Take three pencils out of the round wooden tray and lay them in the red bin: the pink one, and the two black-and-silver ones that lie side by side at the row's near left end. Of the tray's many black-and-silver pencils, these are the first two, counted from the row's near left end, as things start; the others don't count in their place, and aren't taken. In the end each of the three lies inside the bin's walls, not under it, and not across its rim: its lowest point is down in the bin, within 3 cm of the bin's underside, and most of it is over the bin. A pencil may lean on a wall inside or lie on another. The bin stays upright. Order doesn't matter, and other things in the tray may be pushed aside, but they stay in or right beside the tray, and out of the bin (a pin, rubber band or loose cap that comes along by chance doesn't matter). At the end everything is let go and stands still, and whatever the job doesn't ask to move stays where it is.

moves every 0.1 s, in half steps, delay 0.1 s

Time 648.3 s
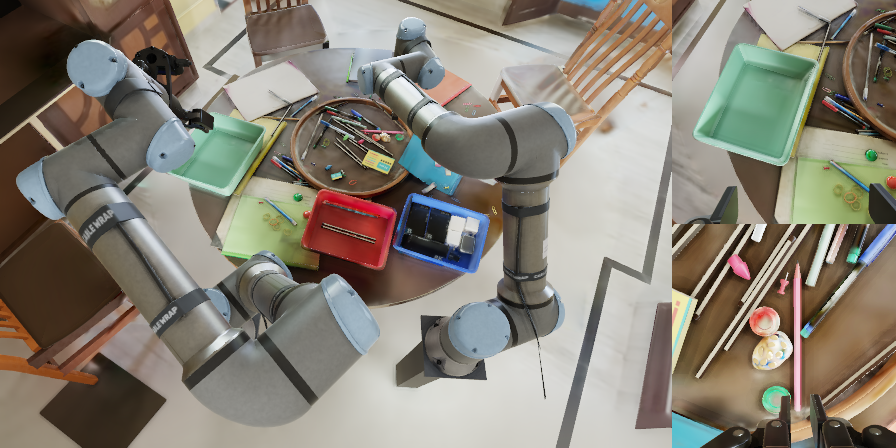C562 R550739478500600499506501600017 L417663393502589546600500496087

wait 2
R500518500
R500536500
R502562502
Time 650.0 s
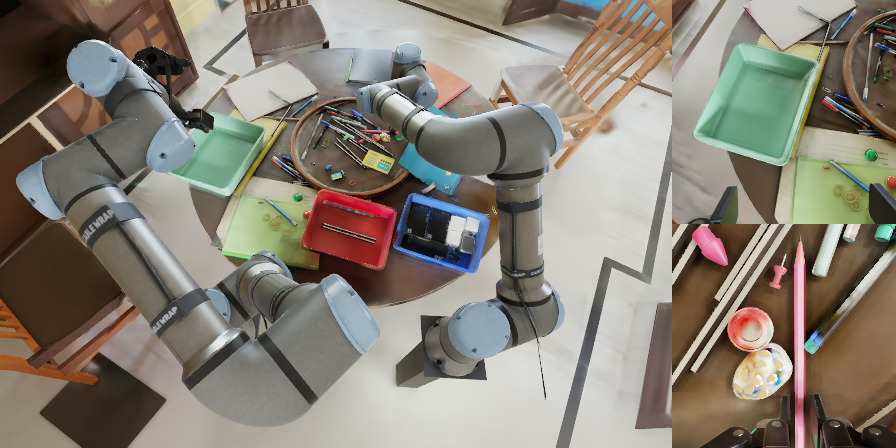C562 R550757479500600500506500600017 L417663393502589546600500496087

R500510500500500500483
R500506500500500500483
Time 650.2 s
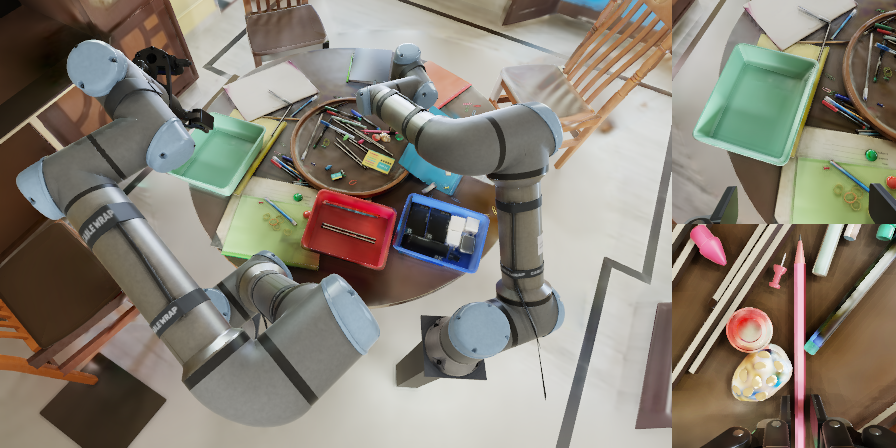C562 R550758479500600500506500600017 L417663393502589546600500496087

R500504498
R502504498500500500494
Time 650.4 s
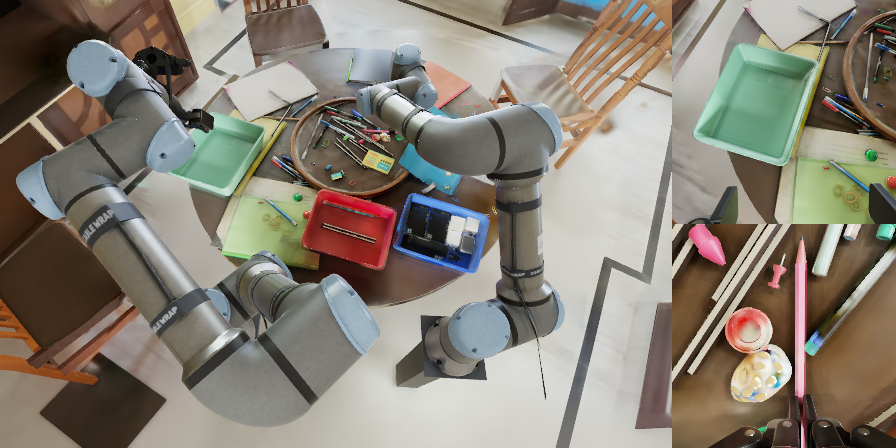C562 R550758479500600500506500600006 L417663393502589546600500496087

R502504498500500500494
R502504498500500500494
